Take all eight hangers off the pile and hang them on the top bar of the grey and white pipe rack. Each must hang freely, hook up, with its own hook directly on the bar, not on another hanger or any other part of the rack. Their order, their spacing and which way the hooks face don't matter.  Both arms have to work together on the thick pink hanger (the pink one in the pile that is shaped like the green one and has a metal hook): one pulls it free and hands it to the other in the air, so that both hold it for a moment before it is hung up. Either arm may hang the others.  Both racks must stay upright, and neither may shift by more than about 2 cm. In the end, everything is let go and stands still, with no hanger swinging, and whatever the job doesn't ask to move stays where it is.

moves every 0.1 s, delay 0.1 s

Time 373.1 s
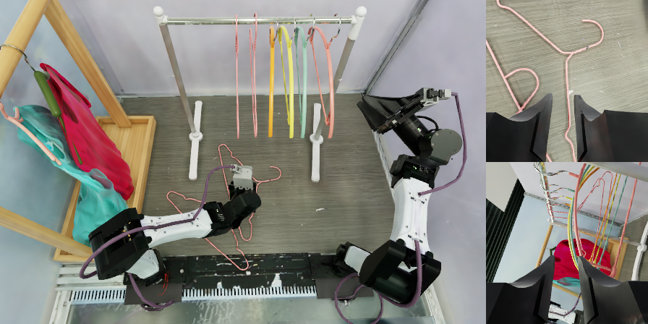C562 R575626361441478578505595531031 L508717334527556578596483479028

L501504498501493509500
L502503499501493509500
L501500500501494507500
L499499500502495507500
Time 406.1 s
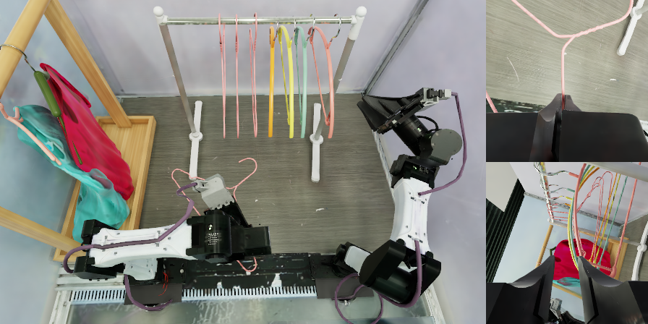C562 R575626361441478578505595531031 L498671305507565576589462524003

L493422519518511481497
L494428523518511480497
L497429527518511478497
L497433531518511476497
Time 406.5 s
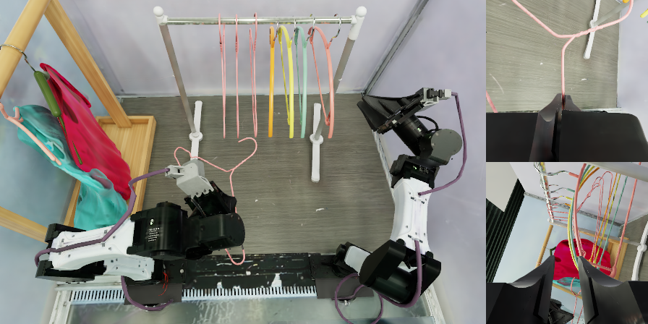C562 R575626361441478578505595531031 L494650308526552581583444509003

L500440530518513477497
L503447531517515477497
L507448531517517476497
L507451532518519475497
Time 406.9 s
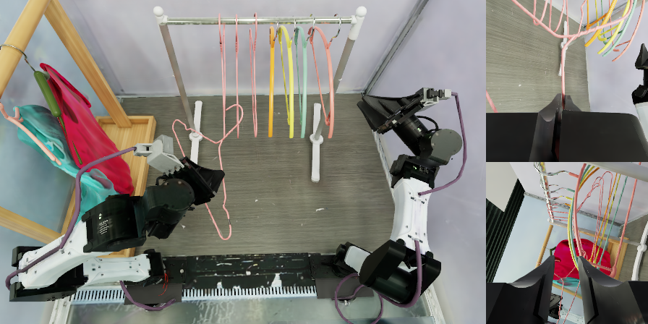C562 R575626361441478578505595531031 L487637320538534586570429498003

L508452530519521474497
L512458517517520479497
L512457515519522479497
L510456516520522478497
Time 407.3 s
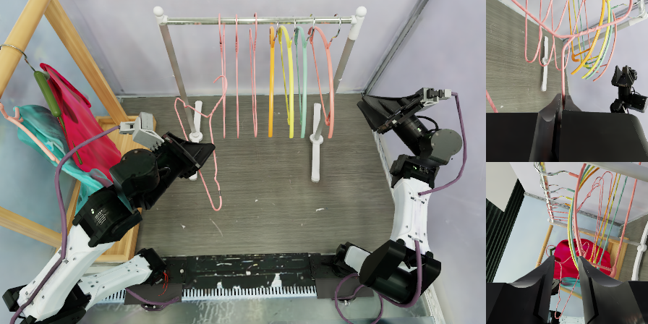C562 R575626361441478578505595531031 L483631332547520586556418489003

L505461516519519480497
L500461519520518480497
L502460518521520478497
L503464514519518481497
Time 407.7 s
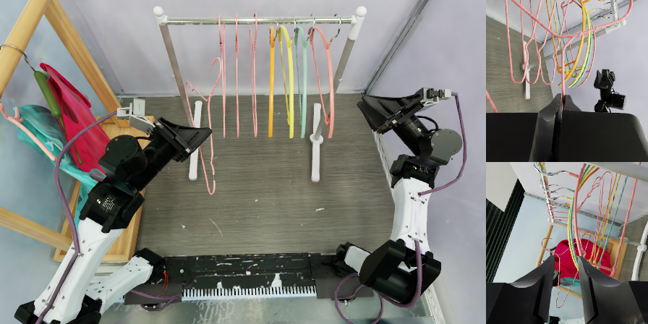C562 R575626361441478578505595531031 L480628342556505583542412477003

L497468519519516481497
L498466516521517481497
L498467509521515484497
L495472508519513486497
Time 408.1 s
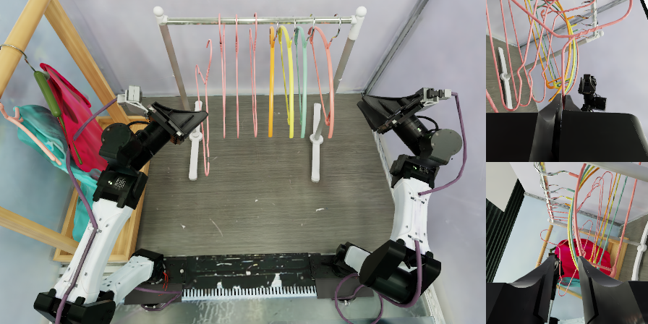C562 R575626361441478578505595531031 L477626353562490578524408469003

L497472502519512488497
L497472496518510491497
L494478499517508492497
L495482498515507493497
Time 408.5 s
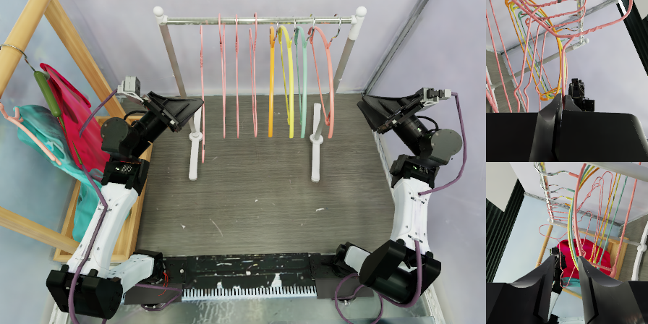C562 R575626361441478578505595531031 L475623359565478573512409461003

L495484500514507493497
L496487498512505495497
L497487496512505496497
L497487493512504496497
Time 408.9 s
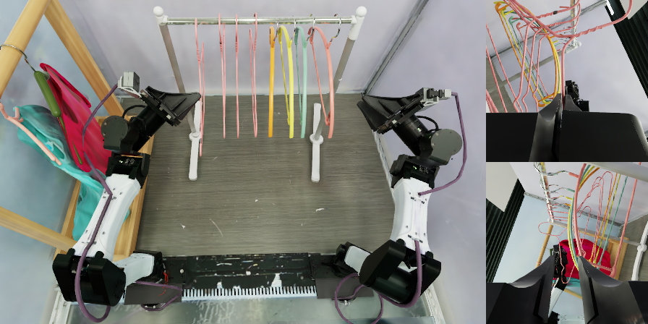C562 R575626361441478578505595531031 L474622363566471569506410457003

L496488495512504496497
L495491497511504496497
L495493498510504497497
L495493497510503497497
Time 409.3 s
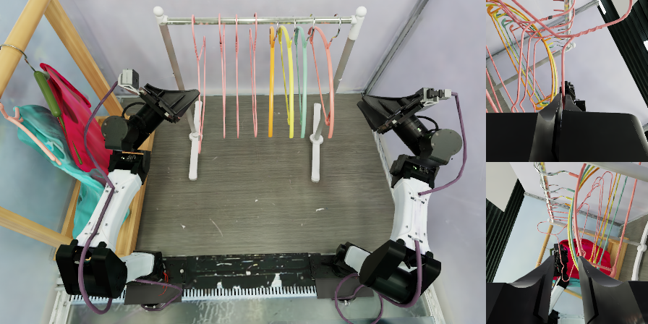C562 R575626361441478578505595531031 L473621364567466567501411454003

L497492493509503498497
L499491490509502499497
L499491489509502500497
L499492490508502500497
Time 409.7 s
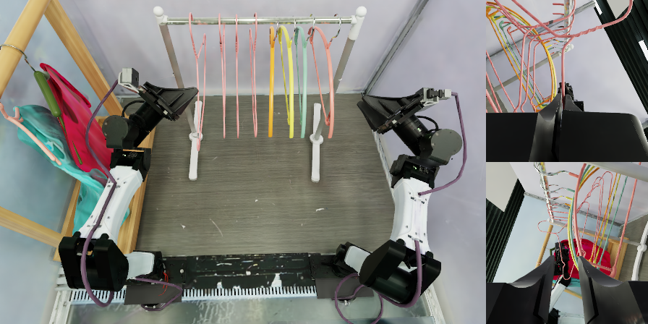C562 R575626361441478578505595531031 L472621366567464565499412453003

L499493490508502500497
L499493491507501500497
L499494492507501500497
L499495494505500500497
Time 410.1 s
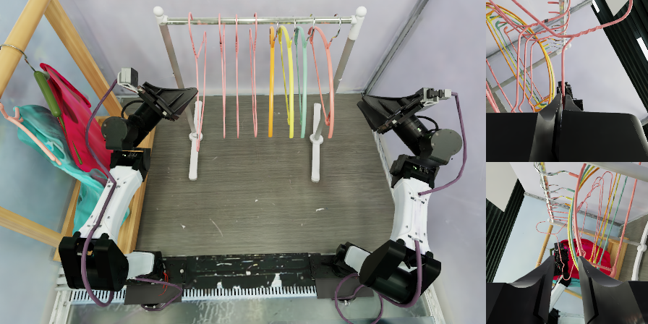C562 R575626361441478578505595531031 L472621365567462564499413450003

L499495495504500500497
L499497497
L500498498
hold
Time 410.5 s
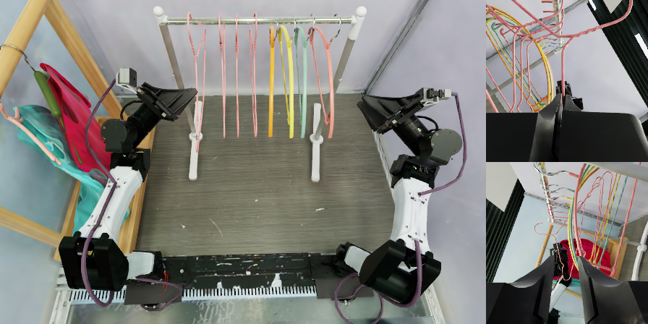C562 R575626361441478578505595531031 L472620363568460562498415447003

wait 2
L502498509
L504497518
L507496527
L508493534
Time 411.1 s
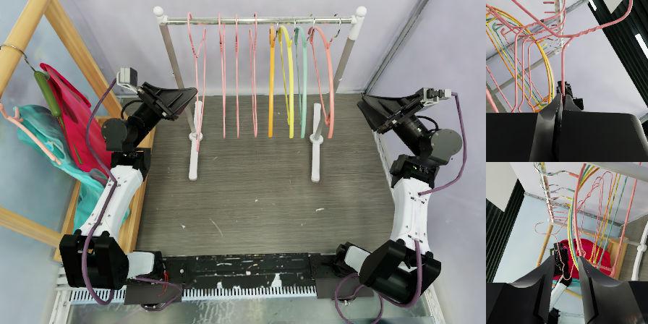C562 R575626361441478578505595531031 L472620366568461562498415448003

L508491533
L509491531
L508498526
L507506524
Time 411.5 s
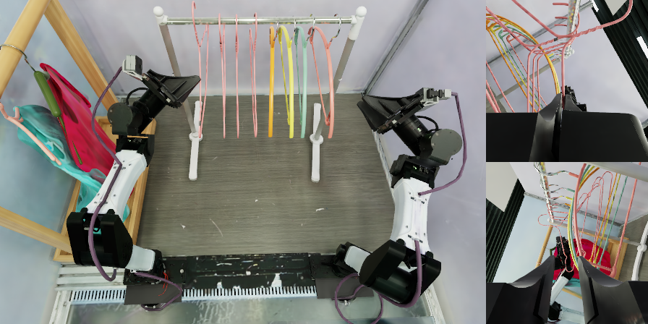C562 R575626361441478578505595531031 L473621375568461562498414449003

L505513518503498500497
L504513514504498500497
L503507508505498500497
L503509505505498500497
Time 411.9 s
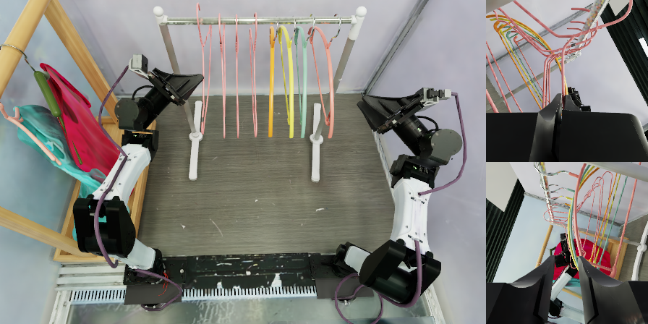C562 R575626361441478578505595531031 L474625380568462562498414450003

L502512505503499500497
L503516507
L503515508
L503513507
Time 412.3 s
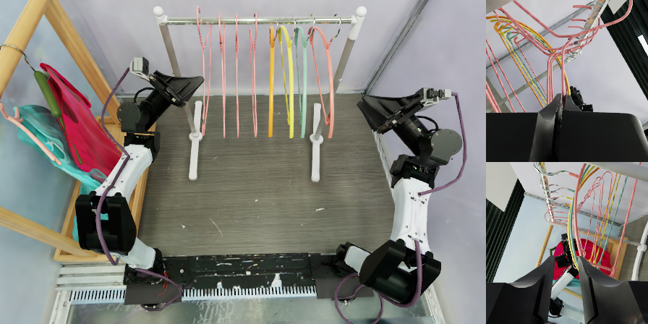C562 R575626361441478578505595531031 L474628381568461562498415448003

L502512506
L502512506
L502513507
L502511507
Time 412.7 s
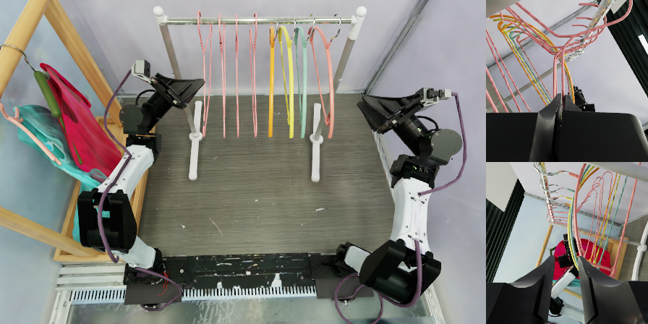C562 R575626361441478578505595531031 L474630381568460561498415447003

L502509506
L502506504
L502505504
L502505504
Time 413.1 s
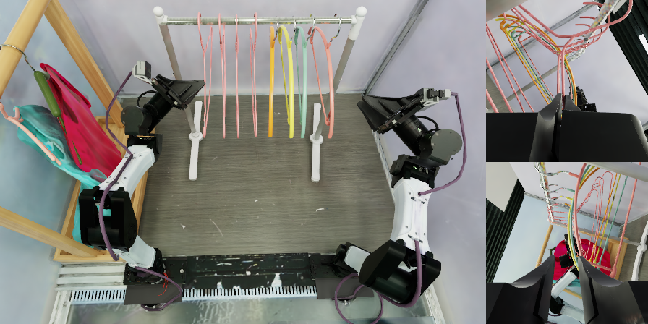C562 R575626361441478578505595531031 L474631382568460561498415447003

L502505504
L502505505
L502504504
L502502503
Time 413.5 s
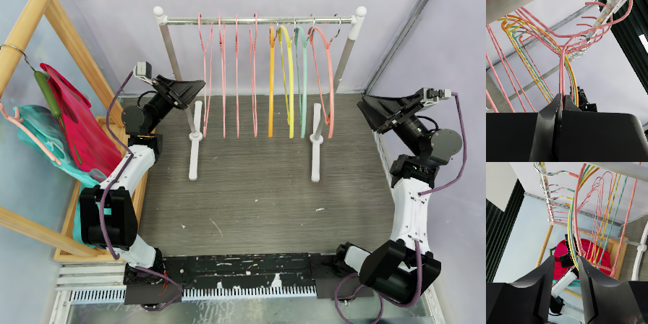C562 R575626361441478578505595531031 L474632382568460561498415447003

hold
hold
hold
hold
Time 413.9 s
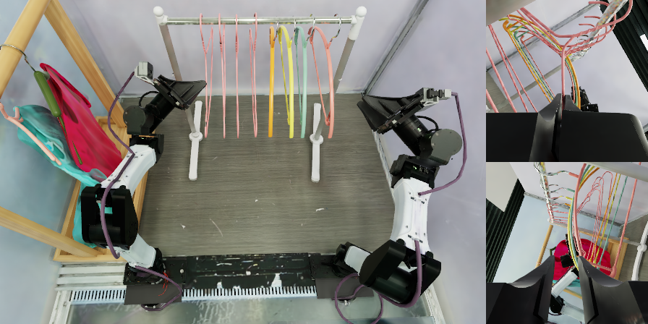C562 R575626361441478578505595531031 L475633383568460562499415447003

hold
hold
L500499499501500501529
L500499499501500501529
L500499499501500501525
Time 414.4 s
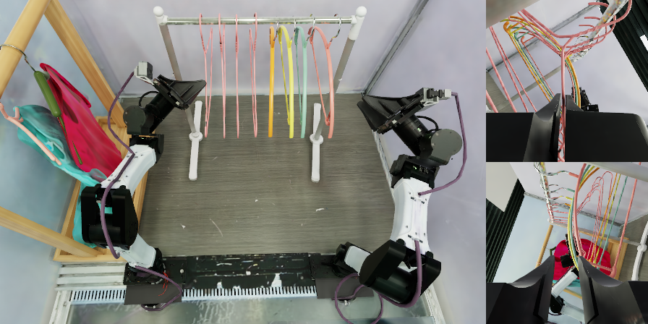C562 R575626361441478578505595531031 L474633383568460562499415447017

hold
hold
hold
hold
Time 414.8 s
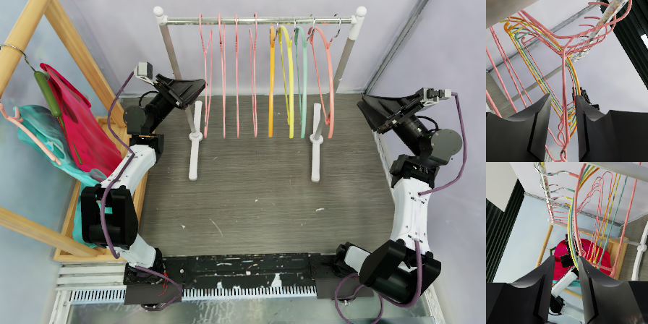C562 R575626361441478578505595531031 L474633383568460562499416446031

L492501496
L483503494
L477505490
L472507486
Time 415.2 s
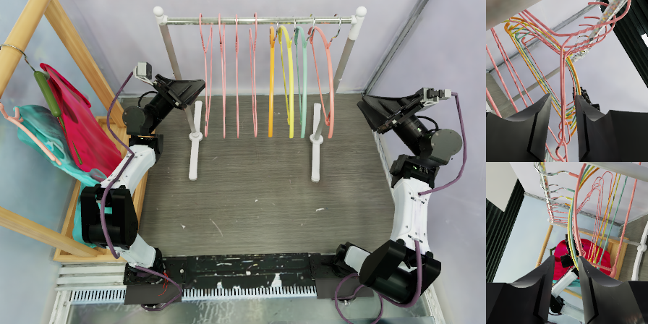C562 R575626361441478578505595531031 L473634383568460562500416446031

L476505474
L482500461500504499500
L491496452502504499500
L497492451503504499500
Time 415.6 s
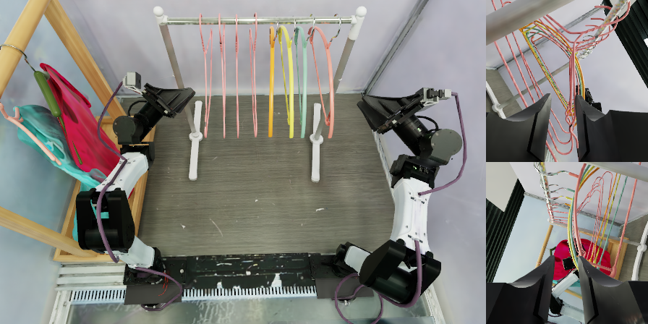C562 R575626361441478578505595531031 L465639379566462565501414449031

L499494458503503499500
L500497472501503499500
L499500479
L499502482498502499500
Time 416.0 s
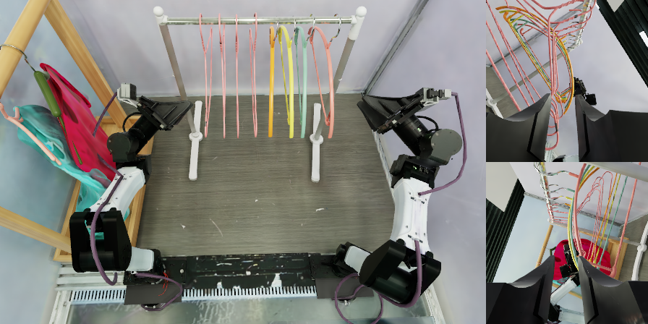C562 R575626361441478578505595531031 L465636368567459562501417445031

L499503481498502499500
L499500481
L499499483
L499501485
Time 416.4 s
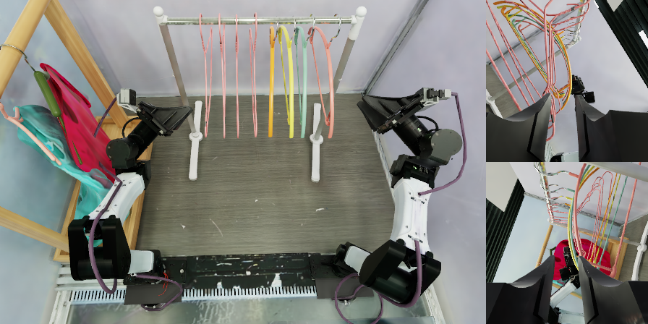C562 R575626361441478578505595531031 L465637364567459562500417445031

L499502485498502499500
L499502486498502499500
L499501488498502500500
L499501491
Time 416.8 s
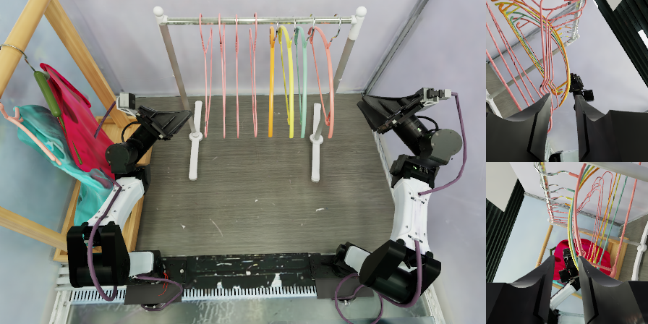C562 R575626361441478578505595531031 L466637361567459562500417445031

L499501494498502500500
L498503496497502499500
L498504497497502499500
L498503497497502499500
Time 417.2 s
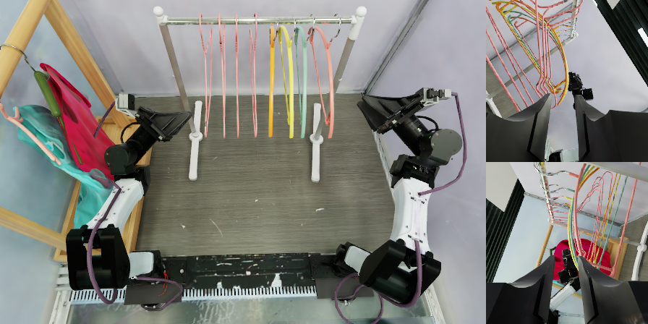C562 R575626361441478578505595531031 L466637359568459561500417445031

L499501497
L500499497
L500499498
hold
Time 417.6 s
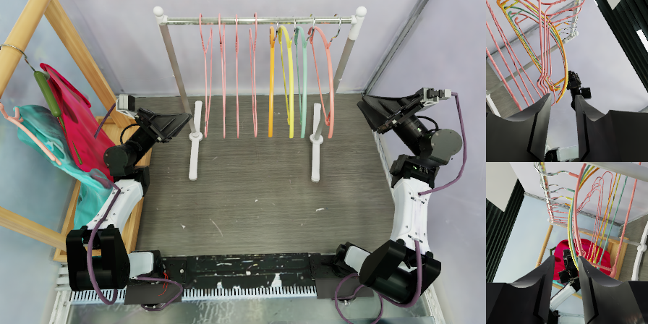C562 R575626361441478578505595531031 L465637359568460561498415447031

hold
hold
hold
hold
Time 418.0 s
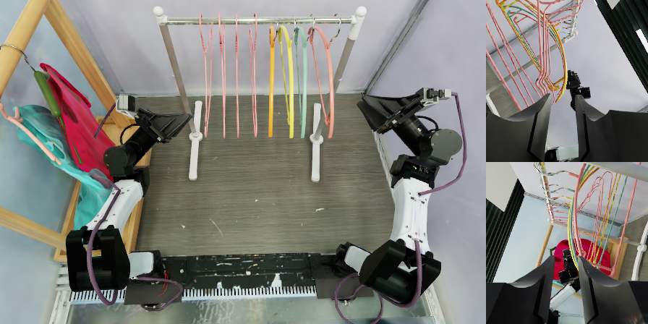C562 R575626361441478578505595531031 L465637358569460561498415447031

hold
hold
hold
hold
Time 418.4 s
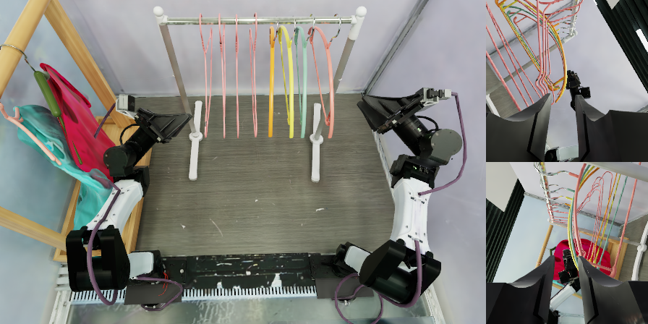C562 R575626361441478578505595531031 L465637358569460561498416446031

hold
hold
hold
hold
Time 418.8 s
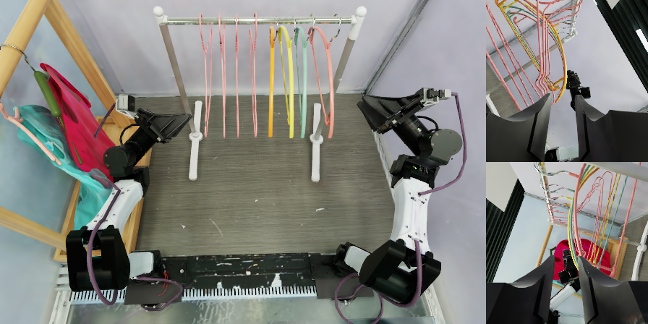C562 R575626361441478578505595531031 L465637358569460561498416446031

done
